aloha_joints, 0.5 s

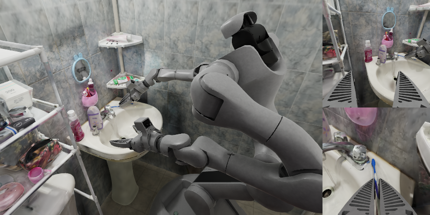R joints -6 -16 -39 -50 1 -20 37, 764 -36 19, 55 52 -66, 79 -57 21, 11. L joints 129 -4 -8 -163 -6 16 -5, 342 263 189, 93 1 -38, 2 -100 1, 119. Base. Camera -209 632 775, 55 -62 -56, -75 -66 0
[2.243, -0.072, -0.136, -2.844, -0.098, 0.287, -0.094, 0.99, -0.113, -0.276, -0.673, -0.880, 0.023, -0.350, 0.643, 0.09, 0.000, 0.000, 0.000]

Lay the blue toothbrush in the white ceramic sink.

[2.243, -0.072, -0.136, -2.844, -0.098, 0.287, -0.094, 0.99, -0.297, -0.399, -0.616, -1.352, 0.024, -0.604, 0.620, 0.00, 0.000, 0.000, 0.000]
